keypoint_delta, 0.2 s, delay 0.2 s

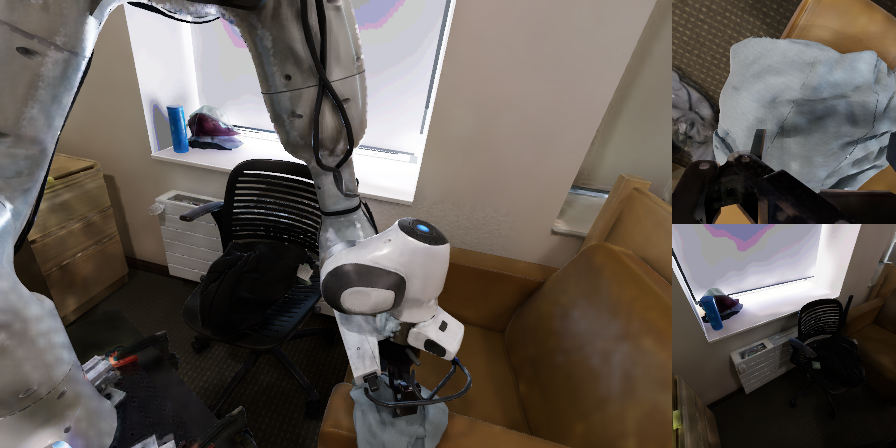R 142 554 380, 2 100 -1, -20 1 98, 86. Camera 523, 4 48 87, 100 -8 0

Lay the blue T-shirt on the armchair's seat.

R510551499502501509501497500
